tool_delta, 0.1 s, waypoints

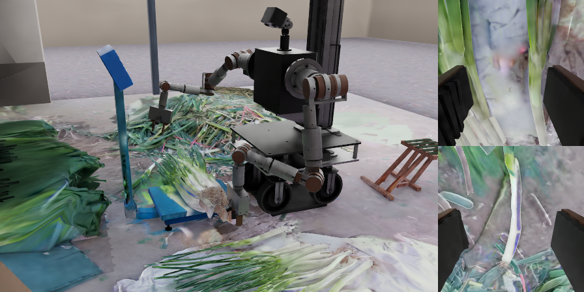R -390 749 2349, -20 97 -11, -96 -18 21, 56. L 75 843 1414, -2 100 0, -30 0 95, 46. Camera 1024, 0 34 94, 100 0 0

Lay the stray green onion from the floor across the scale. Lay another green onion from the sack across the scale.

R460513538501500498499 L477532536500499489499
